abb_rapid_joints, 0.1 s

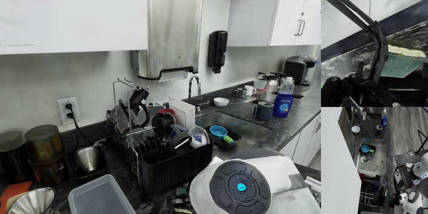R joints -71 -51 127 -145 16 163 95, 390 199 178, 38 -47 -79, 77 64 -1, 88. Camera 244 552 622, 55 -76 -35, -81 -58 -1
MoveAbsJ [-70.8,-51.5,126.5,-145.2,16.4,163.0,94.8], vmax, fine, tool0;
g_MoveTo 87.8;

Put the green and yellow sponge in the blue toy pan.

MoveAbsJ [-73.8,-54.2,128.9,-143.2,16.7,164.9,94.9], vmax, fine, tool0;
